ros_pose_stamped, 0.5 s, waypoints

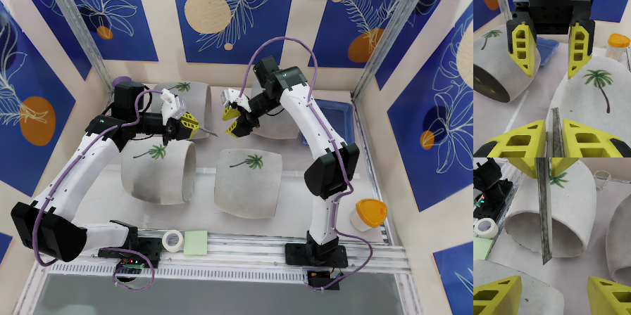R 308 -3 304, -19 80 -57, 97 23 0, 46. L 278 86 334, 26 -90 -36, -96 -28 0, 10. Camera -180 -42 930, 51 1 -86, 3 -100 1
right_pose: {position: {x: 0.3076, y: -0.0029, z: 0.3045}, orientation: {x: -0.549, y: -0.695, z: -0.290, w: 0.362}}
right_gripper: {position: 0.0457}
left_pose: {position: {x: 0.2781, y: 0.0856, z: 0.3336}, orientation: {x: 0.659, y: -0.496, z: 0.451, w: 0.341}}
left_gripper: {position: 0.0104}

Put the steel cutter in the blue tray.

right_pose: {position: {x: 0.2974, y: -0.0032, z: 0.3118}, orientation: {x: -0.546, y: -0.691, z: -0.288, w: 0.376}}
right_gripper: {position: 0.0443}
left_pose: {position: {x: 0.2748, y: 0.0826, z: 0.3347}, orientation: {x: 0.651, y: -0.503, z: 0.448, w: 0.350}}
left_gripper: {position: 0.0000}
